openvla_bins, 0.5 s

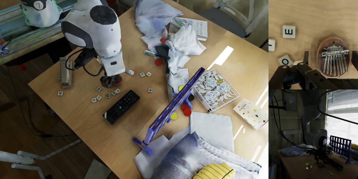R -92 -43 766, -3 45 89, 41 -81 42, 72. Camera 676, 2 -46 -89

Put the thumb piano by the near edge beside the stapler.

128 128 128 128 128 128 205
